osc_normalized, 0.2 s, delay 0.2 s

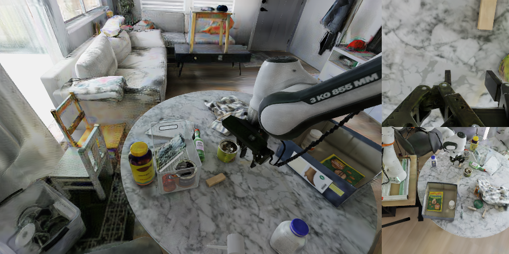R 562 37 117, -3 2 -100, 99 -13 -3, 48. Camera 369 472 601, 59 -50 -63, -62 -78 5

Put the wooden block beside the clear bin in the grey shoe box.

[0.055, 0.099, -0.040, -0.003, -0.003, 0.001, -0.09]
